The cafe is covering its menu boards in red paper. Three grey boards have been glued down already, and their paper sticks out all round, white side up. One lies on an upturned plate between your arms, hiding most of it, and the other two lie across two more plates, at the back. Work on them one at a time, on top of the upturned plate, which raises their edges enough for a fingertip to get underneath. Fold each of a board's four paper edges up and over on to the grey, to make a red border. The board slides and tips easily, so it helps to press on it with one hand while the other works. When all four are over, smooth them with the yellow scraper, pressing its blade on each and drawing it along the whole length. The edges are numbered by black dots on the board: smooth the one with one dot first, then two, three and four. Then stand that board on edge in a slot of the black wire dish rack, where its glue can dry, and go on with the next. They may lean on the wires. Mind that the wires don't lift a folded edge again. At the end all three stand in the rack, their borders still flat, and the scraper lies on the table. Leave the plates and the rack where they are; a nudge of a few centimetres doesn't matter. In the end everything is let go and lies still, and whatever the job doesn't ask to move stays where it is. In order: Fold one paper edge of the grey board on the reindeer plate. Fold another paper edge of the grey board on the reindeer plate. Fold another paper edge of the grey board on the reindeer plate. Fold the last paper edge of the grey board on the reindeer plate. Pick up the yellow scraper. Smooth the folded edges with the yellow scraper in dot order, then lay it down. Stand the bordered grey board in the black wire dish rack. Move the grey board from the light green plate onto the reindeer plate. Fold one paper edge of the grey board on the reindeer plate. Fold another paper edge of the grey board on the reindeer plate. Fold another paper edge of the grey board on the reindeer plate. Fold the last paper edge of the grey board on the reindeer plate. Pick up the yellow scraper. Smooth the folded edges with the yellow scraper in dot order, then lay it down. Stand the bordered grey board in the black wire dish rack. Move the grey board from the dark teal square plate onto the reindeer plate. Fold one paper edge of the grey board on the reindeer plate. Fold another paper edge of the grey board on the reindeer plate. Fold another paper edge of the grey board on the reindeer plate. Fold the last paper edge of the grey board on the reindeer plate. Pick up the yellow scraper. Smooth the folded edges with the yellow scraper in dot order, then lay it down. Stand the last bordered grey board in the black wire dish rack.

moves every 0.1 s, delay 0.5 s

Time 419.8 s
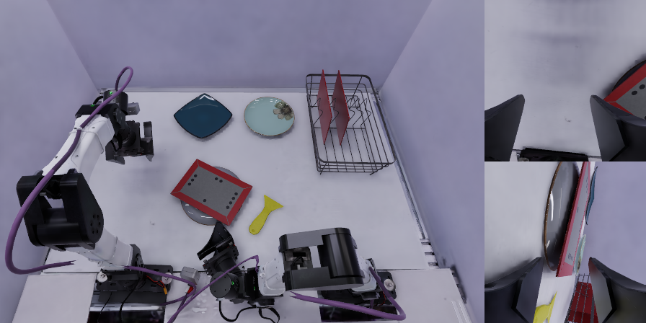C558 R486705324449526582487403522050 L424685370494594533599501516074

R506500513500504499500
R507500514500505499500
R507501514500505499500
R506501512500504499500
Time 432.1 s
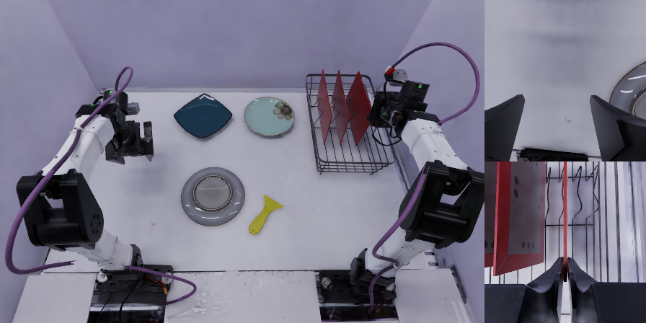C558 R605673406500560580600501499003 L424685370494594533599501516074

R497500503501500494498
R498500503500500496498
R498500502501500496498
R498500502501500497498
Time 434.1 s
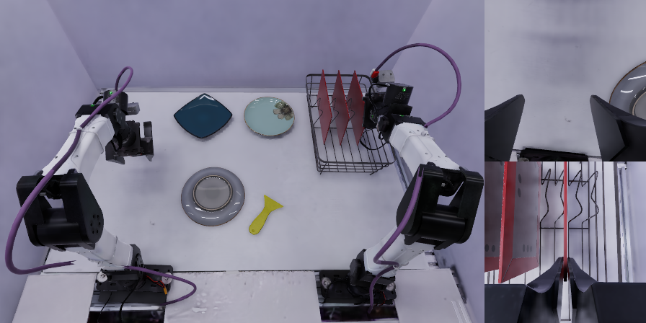C558 R603675407508558581599488499003 L424685370494594533599501516074

R499504497
R499504497
R499504497
R499504497
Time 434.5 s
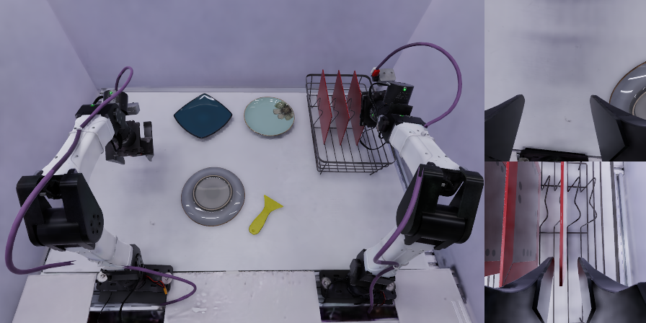C558 R603673408508555583599488499026 L424685370494594533599501516074

R499498491
R498491486
R497480477
R497471470
R503468469
R509471470
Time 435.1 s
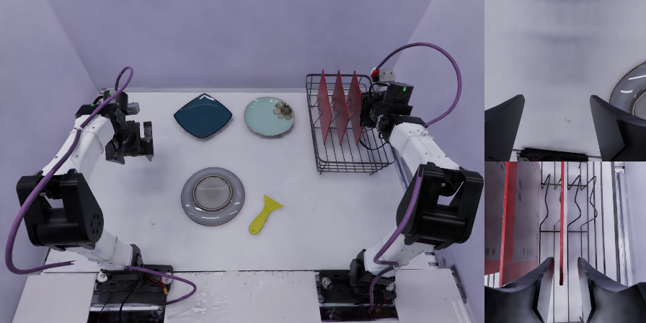C558 R603674407508557582599488499026 L424685370494594533599501516074

R517482470496499501500
R524488471496500501500
R523487473
R517487477
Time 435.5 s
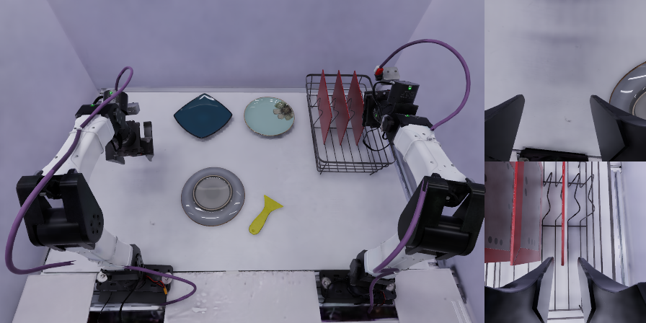C558 R602666402508555583599487499026 L424685370494594533599501516074

R512488482500497501500
R510491486500497501500
R508493489500497501500
R507493491501497501500
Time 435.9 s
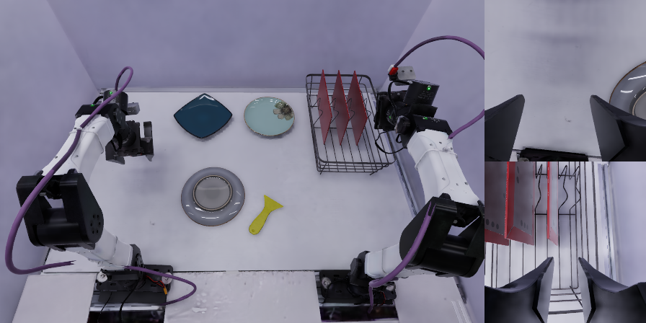C558 R608660392511557581599486497026 L424685370494594533599501516074

R506492492501497501500
R506491492502498501500
R506492493
R506492493
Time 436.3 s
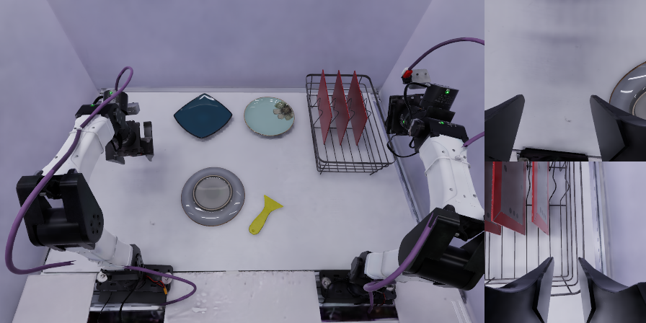C558 R612658387510558581599486497026 L424685370494594533599501516074

R505493495
R503495497
R501496499
R501496500
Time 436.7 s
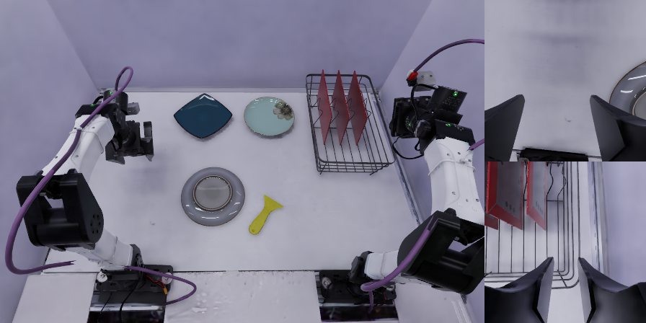C558 R614657385510558581599486498026 L424685370494594533599501516074

R501496500
R501496500
R502496500
R501496500
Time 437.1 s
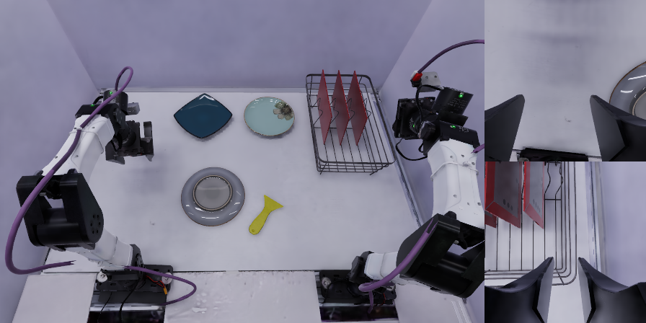C558 R615657384509558581599486498026 L424685370494594533599501516074

R501496500
R500496501
R500497501
hold
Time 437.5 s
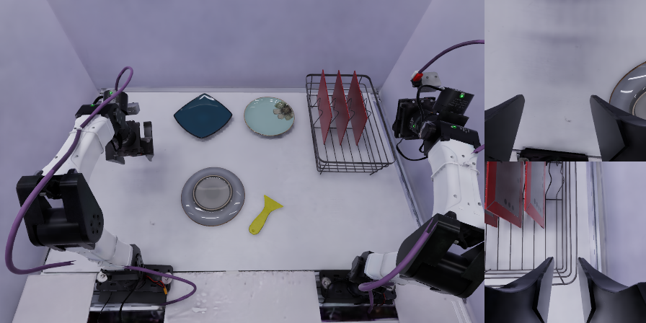C558 R615656384508558581599487499026 L424685370494594533599501516074

hold
hold
hold
hold
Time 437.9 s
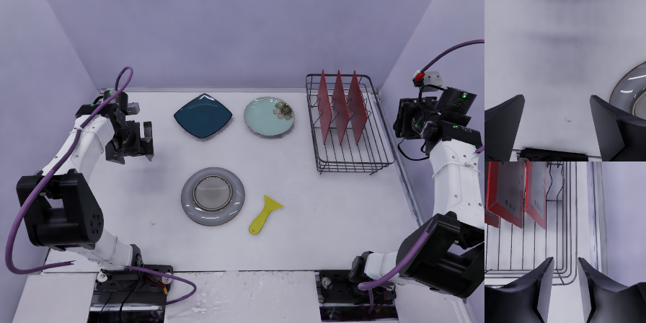C558 R615655384508557582599487500026 L424685370494594533599501516074

hold
hold
hold
hold
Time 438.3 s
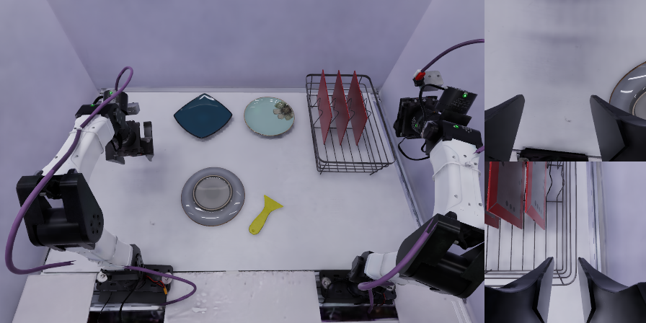C558 R615655384508557582599487500026 L424685370494594533599501516074

hold
hold
hold
hold
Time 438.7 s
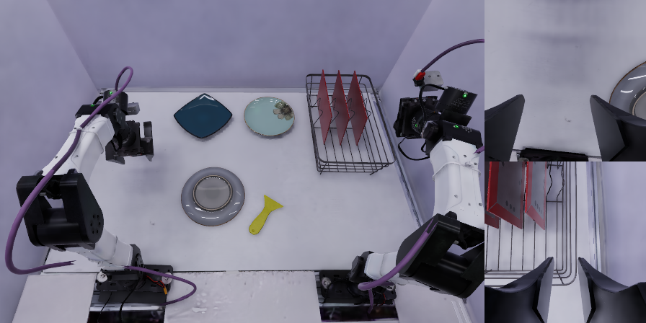C558 R615655384508557582599487500026 L424685370494594533599501516074

hold
